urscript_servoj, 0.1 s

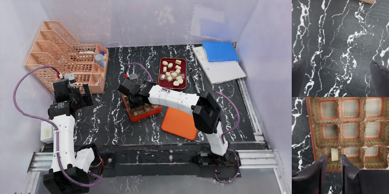R joints 61 117 101 -47 19 40, 262 102 109, 49 22 -84, 31 -95 -7, 20. L joints 14 51 51 -45 -1 0, 241 365 177, 68 17 -71, 24 -97 0, 92. Camera -195 21 954, 51 2 -86, -1 -100 -3
servoj([1.0665, 2.0461, 1.7664, -0.8129, 0.3271, 0.6959]) # right
rq_move(199) # right
servoj([0.2367, 0.8981, 0.8870, -0.7798, -0.0110, -0.0036]) # left
rq_move(0) # left

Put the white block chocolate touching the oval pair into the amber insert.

servoj([0.9026, 2.0476, 1.7974, -0.8152, 0.4160, 0.7551]) # right
rq_move(202) # right
